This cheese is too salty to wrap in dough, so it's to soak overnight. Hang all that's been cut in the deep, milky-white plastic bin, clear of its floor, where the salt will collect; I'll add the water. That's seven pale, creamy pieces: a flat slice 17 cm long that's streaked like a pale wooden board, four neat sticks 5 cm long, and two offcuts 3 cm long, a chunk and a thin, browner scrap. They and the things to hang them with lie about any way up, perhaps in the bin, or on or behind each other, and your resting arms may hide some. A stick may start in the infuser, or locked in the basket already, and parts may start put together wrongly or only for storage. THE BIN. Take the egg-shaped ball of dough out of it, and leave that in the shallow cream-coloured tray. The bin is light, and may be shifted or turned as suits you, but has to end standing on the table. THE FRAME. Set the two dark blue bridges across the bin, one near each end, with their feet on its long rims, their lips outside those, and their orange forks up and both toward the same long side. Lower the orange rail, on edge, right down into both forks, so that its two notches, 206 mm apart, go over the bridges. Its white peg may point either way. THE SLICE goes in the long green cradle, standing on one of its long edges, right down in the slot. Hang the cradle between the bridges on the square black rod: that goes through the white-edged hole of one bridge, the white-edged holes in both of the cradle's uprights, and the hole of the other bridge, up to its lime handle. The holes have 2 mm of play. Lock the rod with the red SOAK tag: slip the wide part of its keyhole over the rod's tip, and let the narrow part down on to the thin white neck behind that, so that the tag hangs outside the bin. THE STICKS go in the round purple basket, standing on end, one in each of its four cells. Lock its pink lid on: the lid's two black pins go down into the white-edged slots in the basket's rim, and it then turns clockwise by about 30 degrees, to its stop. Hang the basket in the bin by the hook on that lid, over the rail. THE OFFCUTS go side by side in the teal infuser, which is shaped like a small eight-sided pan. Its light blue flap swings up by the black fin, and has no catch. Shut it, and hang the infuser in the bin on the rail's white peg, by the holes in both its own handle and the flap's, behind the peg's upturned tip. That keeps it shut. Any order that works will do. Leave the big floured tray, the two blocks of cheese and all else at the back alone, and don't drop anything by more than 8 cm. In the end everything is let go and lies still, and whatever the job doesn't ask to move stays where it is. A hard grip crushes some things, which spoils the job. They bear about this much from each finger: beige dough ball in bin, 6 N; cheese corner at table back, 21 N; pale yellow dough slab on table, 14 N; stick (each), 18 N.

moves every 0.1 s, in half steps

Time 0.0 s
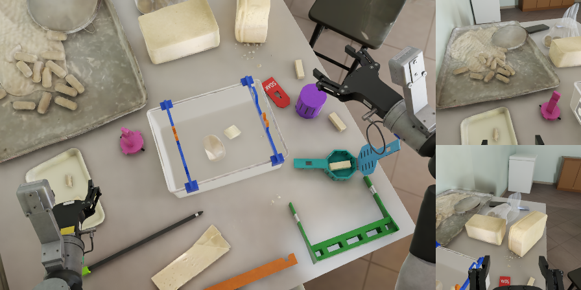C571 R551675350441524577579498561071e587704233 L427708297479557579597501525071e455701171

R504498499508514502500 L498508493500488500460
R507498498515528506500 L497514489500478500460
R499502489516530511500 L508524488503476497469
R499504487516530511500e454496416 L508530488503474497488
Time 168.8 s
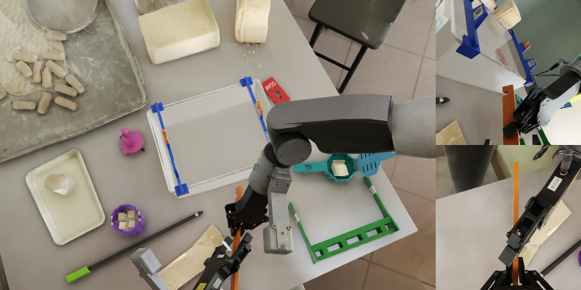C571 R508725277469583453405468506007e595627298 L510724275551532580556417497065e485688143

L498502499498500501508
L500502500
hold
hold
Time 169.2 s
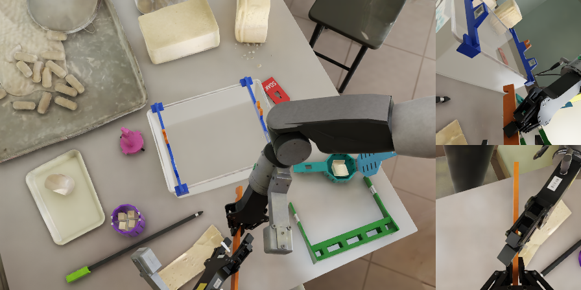C571 R508725277469583453405468506007e595627298 L510724275551533579556417497070e485687142

hold
L487492480
L474484461
R499470502 L466488459501498504500
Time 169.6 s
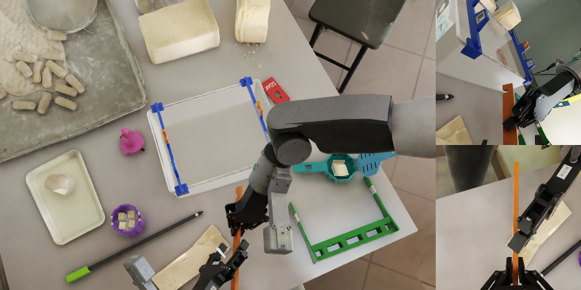C571 R509724277470583453405469506007e596626297 L506722270551532580557418497070e484685139

R499440502 L463496469502498509500e468474466
R494424507501502502493 L464496473502498509500e469476472
R496452507 L478498483500498506500
R497456526501512498493 L467522491497496516500
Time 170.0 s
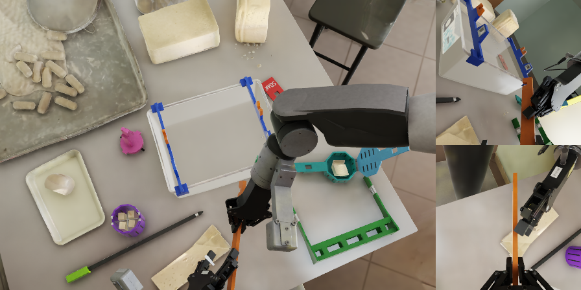C571 R508714277469583453405468506007e598622296 L502719267549531581559420495071e480681134

R496446536497520495493 L461524499500494523500
R492444541499520498494 L459526498498492522500
R489460551499526498494 L456526500500492523500
R489474561498534493493 L449522504502492528500
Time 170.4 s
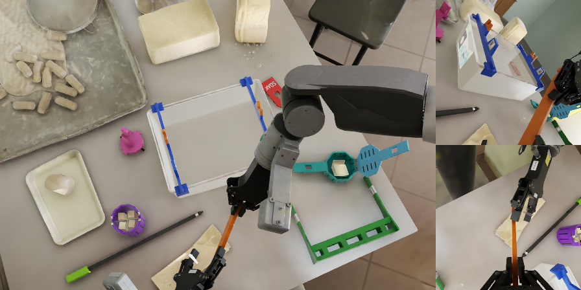C571 R508705286465583457407473525007e601618294 L493722268538537585573431497071e478680133

R491486568496538493494 L444522505504490528500
R491496566494538492493e504508501 L446516507504490528500
R493502567495538490493 L448516506504490528500
R492502564494536492493 L448514508505490526500
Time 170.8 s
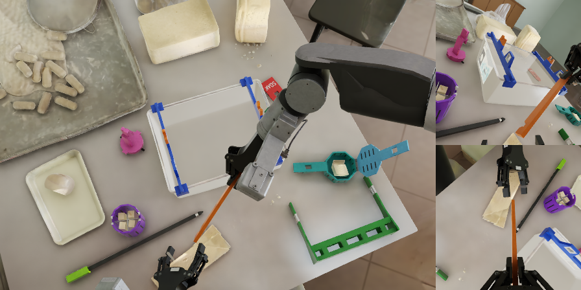C571 R506704299459584464416480550007e602619294 L482725270523540589585448501071e477680133

R494502565494536492494 L448516508505490526500
R494502565494536492493 L445514509504492528500
R492502562495536490493 L447514510504492528500
R492502562495538490493 L445512509506490529500
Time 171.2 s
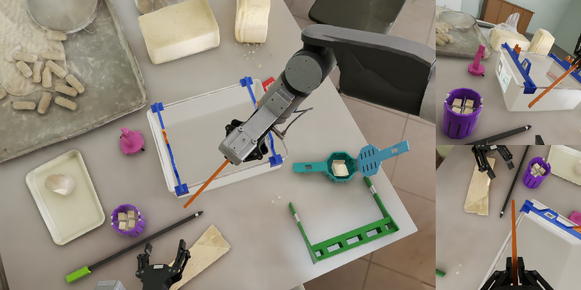C571 R505704311456585470428487569007e600619295 L472727272511540591593464504071e476681134

R492500564496536493493 L448514508506490529500
R493502569496538493493 L448516508504490528500
R496504543497522495493 L469510506502494515500
R496504536497518495493 L476508505502496513500
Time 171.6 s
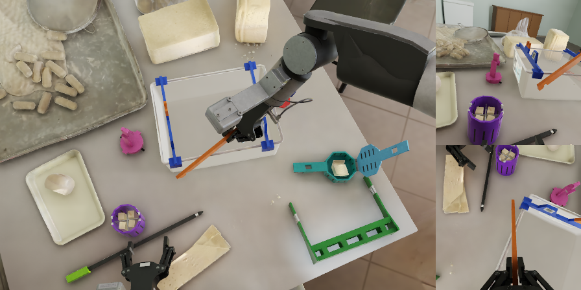C571 R504704322454586478446493584007e597619296 L462729274498537593598482509071e475682135

R495502538496522493493 L467508505504494516500
R496502543498524493493 L467510505504494516500
R499502527501514496493 L480506503501496511500
R498504520501510498493 L483506501502498509500
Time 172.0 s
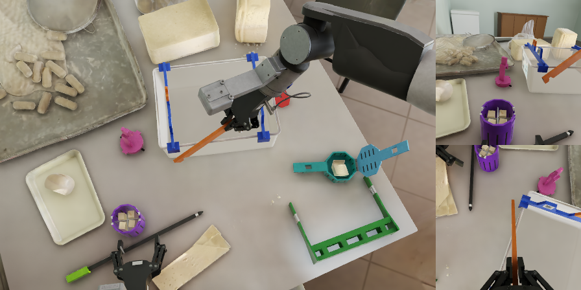C571 R503704328454587482457496590007e595619296 L457730275492534594599491512071e475684136

R498504522499512498493 L482506503502498509500
R499502525499514498493 L480508503502496509500
R498502520499510498493 L485504502502496507500
R499502516499508498493 L487506502500498506500
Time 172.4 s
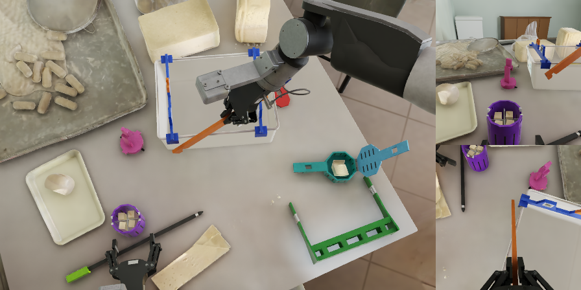C571 R503704332454587484464498593007e594619297 L454730275488532594599496514071e475684137

R497502516499510496493 L487504502500498506500
R499504516499510496493 L485504502500496506500e507504504
R497502516501508498493 L487504501500498506500
R499502510 L492502500
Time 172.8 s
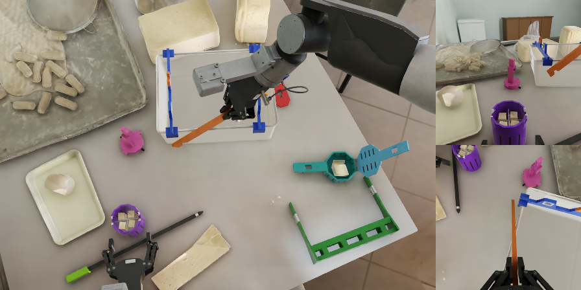C571 R502704334455588486468499595007e593619297 L453731276486531594599500515071e475685138

R501502504 L496502501
hold
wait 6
R501498496495500509493
R502496492493500517493
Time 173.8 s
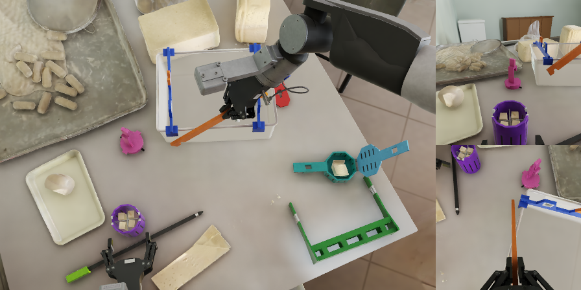C571 R502704334452586485469499595007e594620297 L452731276486531594599501515071e475685138

R502496492490500526493
R498494491489498532494
R502496494486498533493
R504496495486498533493
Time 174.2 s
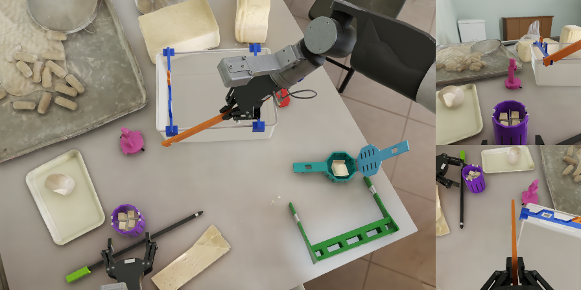C571 R502702333434572478468499595007e600626296 L452731276486531594599501515071e475685138

R503496497489500532493
R503496497489500532493
R502496494486498533493
R503498497487498532493
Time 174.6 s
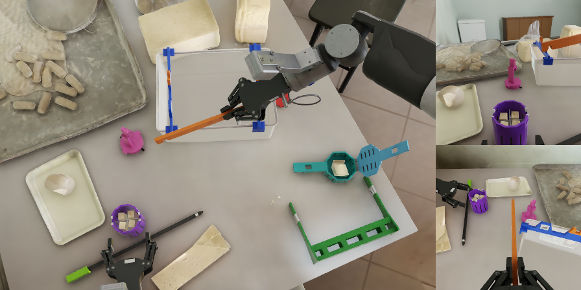C571 R502700333421555473467499594007e603633295 L452731276486531594599501515071e475685138

R502504499493500519493
R502504499
R499496498
R498494499
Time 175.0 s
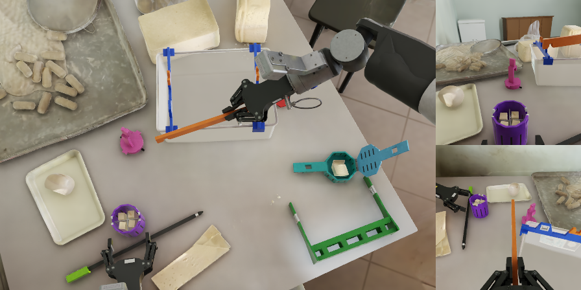C571 R502701333417547472468499595007e603636295 L452731276486531594599501515071e475685138

R497496497
R497496497
R499496498
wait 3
R500492527498508499493
R503484555499516498493
R504486572499520498493
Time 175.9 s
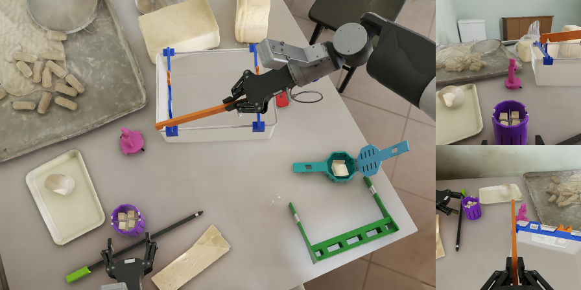C571 R503699339415547477474501597007e602636295 L452731276486531594599501515071e475685138

R504490574499520498493
R504500566499518498493
R503504553499516498493
R502506542499512498493
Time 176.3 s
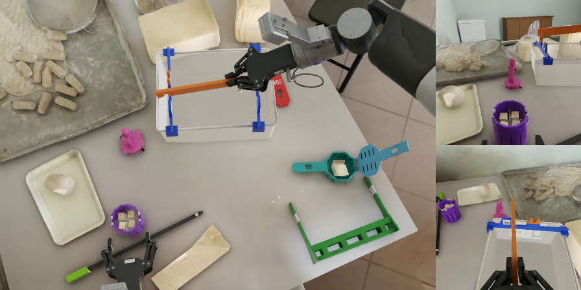C571 R503698351413548487486502599007e599637296 L452731276486531594599501515071e475685138

R501504525498506499493
R500504521498506499493
R500506521498506499493
R500504521500506500493
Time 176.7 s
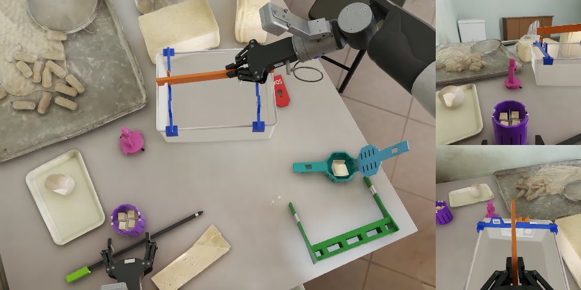C571 R504698356413548490490502599007e597637297 L452731276486531594599501515071e475685138

R501506517499506498493
R502506515
R500504515500504500493
R500504515500504500493
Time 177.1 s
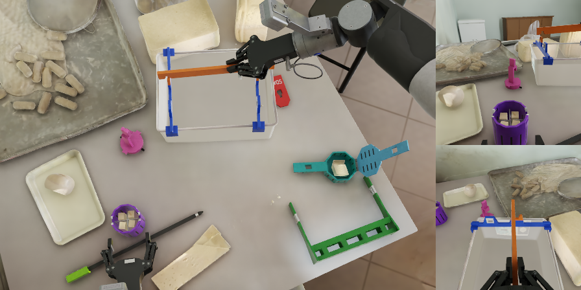C571 R504699359413548493493503600007e596638297 L452731276486531594599501515071e475685138

R500504515498504499493
R500502508
R499504502
hold
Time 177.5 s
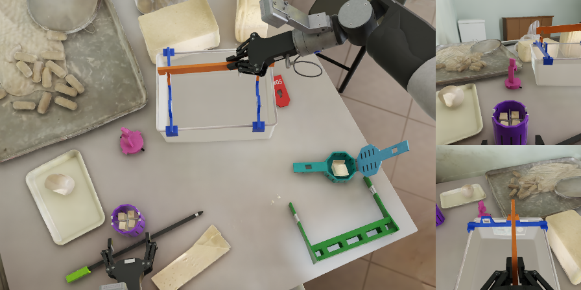C571 R504699360413548494495503600007e595638298 L452731276486531594599501515071e475685138

hold
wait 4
R501510502504500499493
R501518502
R501522498
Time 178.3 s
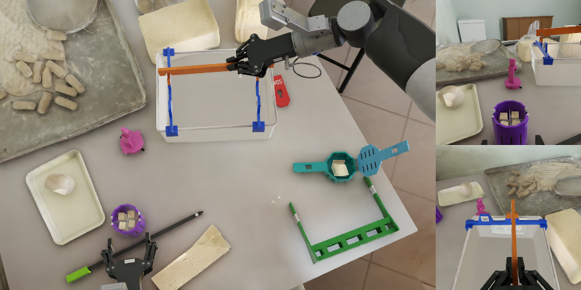C571 R504701361413548495495502600007e595639298 L452731276486531594599501515071e475685138

R501522498
R501520498
R500518500
R500514500
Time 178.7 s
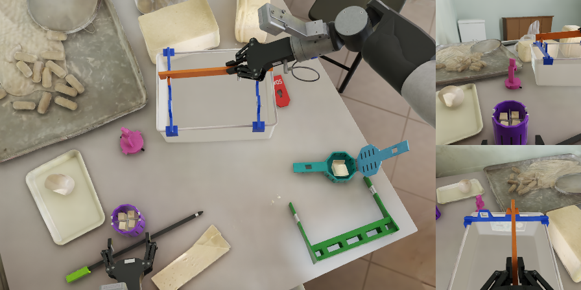C571 R504704361413549495495502600007e594641298 L452731276486531594599501515071e475685138

R501514498
R501514498
R502514501
R502508501
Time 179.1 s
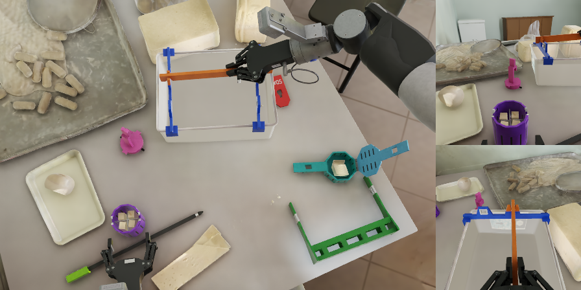C571 R504706361413549495495502600007e593642298 L452731276486531594599501515071e475685138

hold
hold
hold
R501502498502500501514
R501502498502500501510
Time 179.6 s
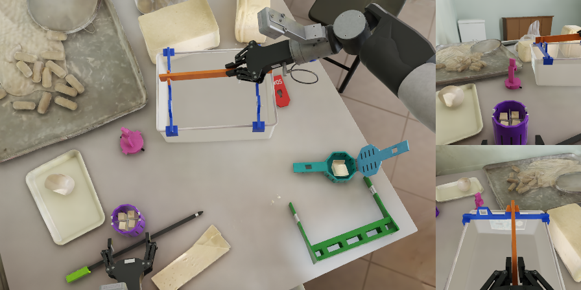C571 R504706361413548495495501600012e593642298 L452731276486531594599501515071e475685138

R502502499500500500508
hold
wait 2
R512476501
R523450500501500496500
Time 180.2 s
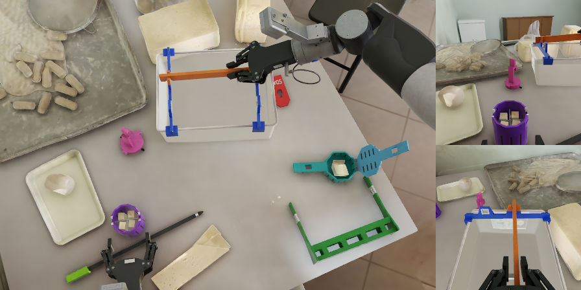C571 R505706360413548494495502600016e594642298 L452731276486531594599501515071e475685138

R536456506503502482500
R540478505503502470500
R541492503502502463500
R540492505504502464500
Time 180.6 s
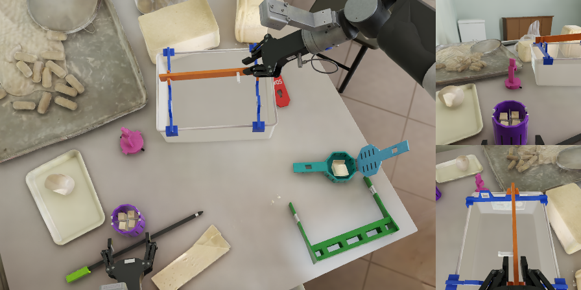C571 R513702361424565496497502600016e599632297 L452731276486531594599501515071e475685138

R522490504504500480500
R518492503503500484500
R525502501500500477500
R520496502502500478500
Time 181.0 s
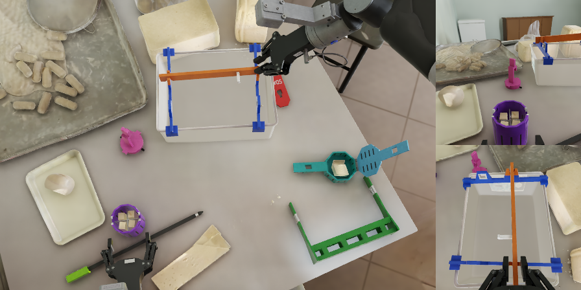C571 R520702361438578498498501600016e599627296 L452731276486531594599501515071e475685138

R508492502501500488500
R508494500501500490500
R512500501501500488500
R510498501501500488500
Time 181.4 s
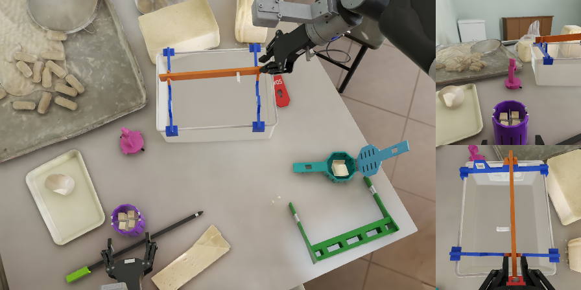C571 R523702362445583498498501600016e598624296 L452731276486531594599501515071e475685138

R509498498501500488500
R511496499501500488500
R510496501501500490500
R504496501502500494500
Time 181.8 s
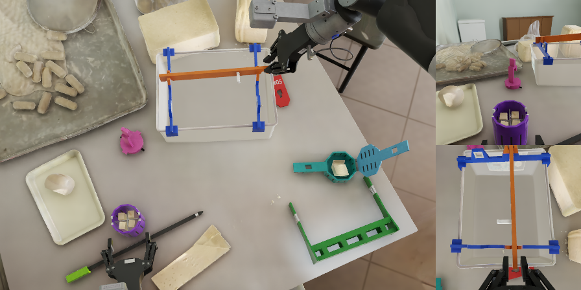C571 R525702362451587499499500600016e597622296 L452731276486531594599501515071e475685138

hold
hold
hold
hold
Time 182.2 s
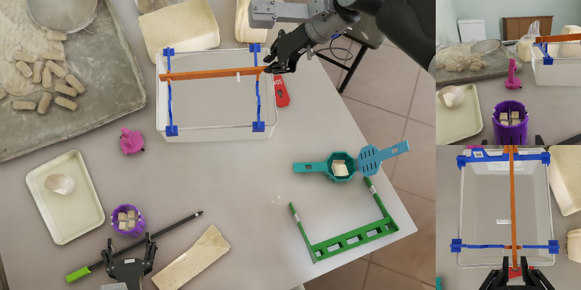C571 R525702362451587499499500600016e597622296 L452731276486531594599501515071e475685138

R496504501500500500530
R492512500500500500530
R490518499498498499520
R490518499
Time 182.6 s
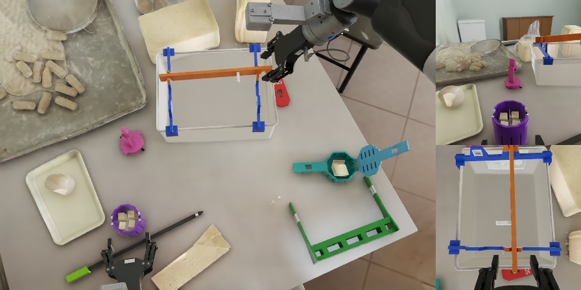C571 R524704362452588499498500600046e596623297 L452731276486531594599501515071e475685138

R488520499
R486522498
R484520497
R490510499
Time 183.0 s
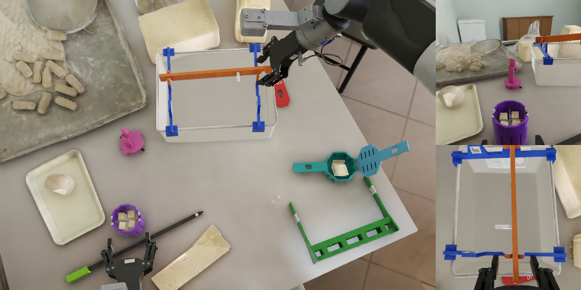C571 R522708362452588499498501600046e594624298 L452731276486531594599501515071e475685138

R492508500
R491508502
R488512499
R488512499
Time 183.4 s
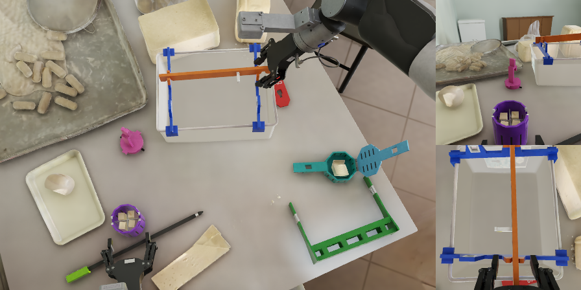C571 R521711362452588499498501600046e593625298 L452731276486531594599501515071e475685138

R490512499
R491508502
R494502500
R496498501
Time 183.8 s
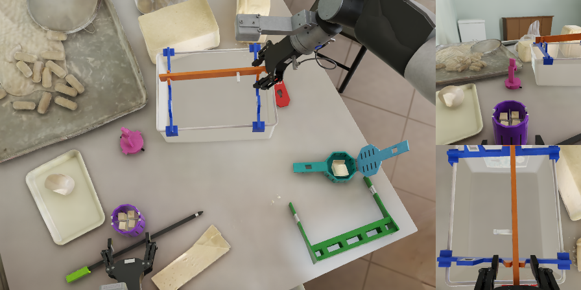C571 R520712362452588499498501600046e592626299 L452731276486531594599501515071e475685138

R496498501
R496498499
R496498499
hold
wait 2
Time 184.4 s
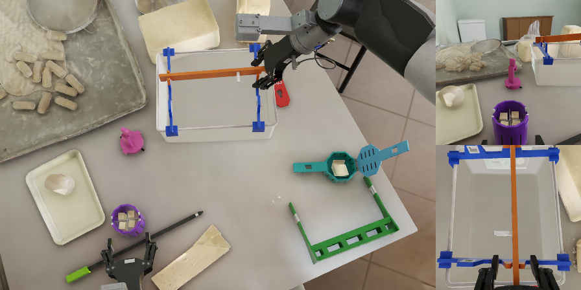C571 R520712362452588498498501600046e592626299 L452731276486531594599501515071e475685138

R500500500500500500460
R500500500500502500460
R500500500500502500466
R500500500500500500466
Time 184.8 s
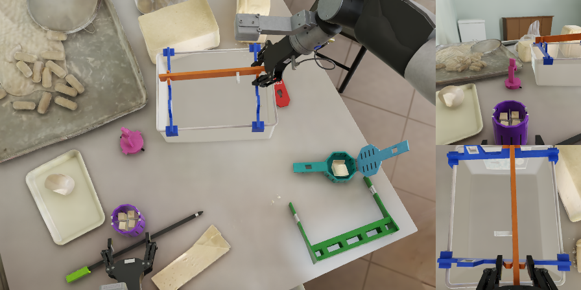C571 R519712362452588499499501600034e592626298 L452731276486531594599501515071e475685138

R500500500500500500466
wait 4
R502500499
R506500500
R511500499500498500490
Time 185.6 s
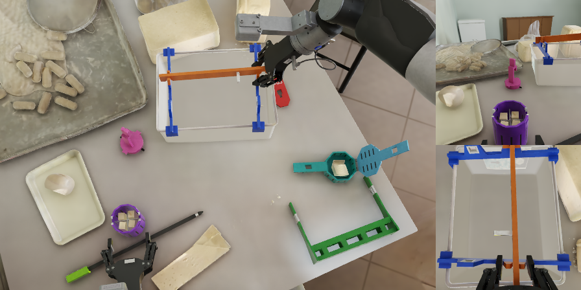C571 R520712361452587499498501600034e592626298 L452731276486531594599501515071e475685138

R511500499
R512500501500498500490
R512500501
R512500501500498500490
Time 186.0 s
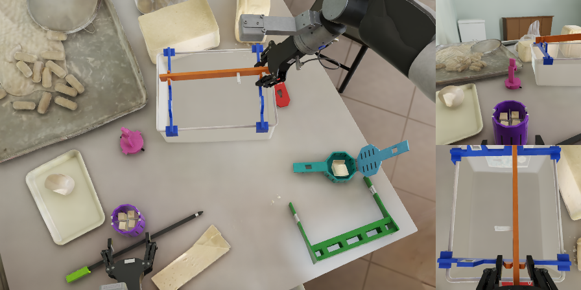C571 R521712361451587498497501600034e593626298 L452731276486531594599501515071e475685138

R512500501
R510500503
R506500502
R503500503
